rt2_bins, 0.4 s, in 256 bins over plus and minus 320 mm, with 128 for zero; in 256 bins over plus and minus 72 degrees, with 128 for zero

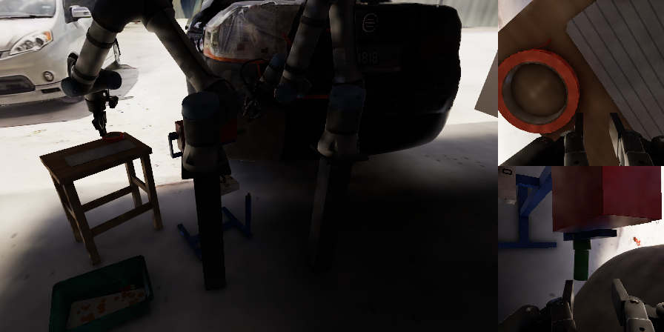R 368 24 637, 34 38 -86, 81 34 47, 36. L 494 702 560, 3 2 -100, -100 4 -3, 26. Camera -888 276 1096, 85 -18 -49, -20 -98 0

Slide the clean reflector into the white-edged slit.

0 128 128 128 128 128 128 150 120 126 129 127 125 165 180
